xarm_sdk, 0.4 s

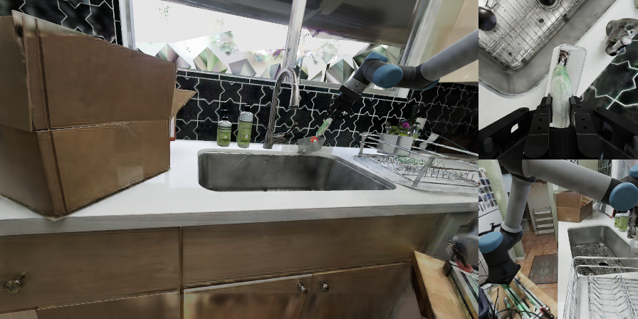R 749 156 431, 30 29 -91, 49 78 40, 18. Camera -173 650 511, 94 -7 -33, -4 -99 10
arm.set_servo_cartesian([748.5, 155.8, 431.4, 156.0, 5.5, 145.5])
arm.set_gripper_position(178)

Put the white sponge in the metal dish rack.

arm.set_servo_cartesian([663.4, 67.5, 485.3, 186.8, 9.0, 157.9])
arm.set_gripper_position(1)
